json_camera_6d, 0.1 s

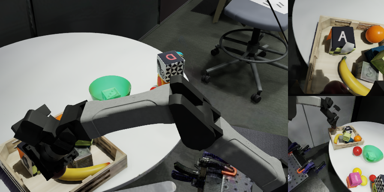R -229 190 902, -43 30 85, 66 -54 52, 44. Camera 822, 0 -79 -62
{"arm": {"position": [-0.229, 0.190, 0.902], "rotation": [-0.615, -0.788, -0.027, 0.663, -0.536, 0.523], "gripper": 0.044}}

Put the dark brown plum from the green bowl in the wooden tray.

{"arm": {"position": [-0.237, 0.212, 0.919], "rotation": [-0.603, -0.797, -0.046, 0.659, -0.530, 0.533], "gripper": 0.027}}
